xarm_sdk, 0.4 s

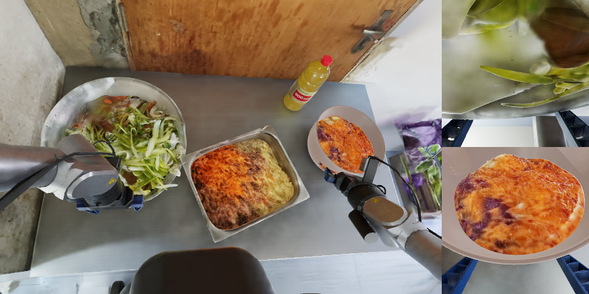R 363 -574 76, 65 -19 -73, -29 -96 -1, 101. L 264 164 84, -15 0 -99, 2 -100 0, 101. Camera 151 -2 886, 35 -17 -92, -6 -99 16
right.set_servo_cartesian([362.6, -574.2, 75.7, -179.4, -43.0, -17.3])
right.set_gripper_position(850)
left.set_servo_cartesian([264.3, 164.1, 84.2, -180.0, 8.9, 1.4])
left.set_gripper_position(850)

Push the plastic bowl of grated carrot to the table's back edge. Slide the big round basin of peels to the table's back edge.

right.set_servo_cartesian([388.1, -585.5, 76.7, -179.5, -45.4, -17.3])
right.set_gripper_position(846)
left.set_servo_cartesian([278.1, 164.6, 83.2, -180.5, 7.7, 1.4])
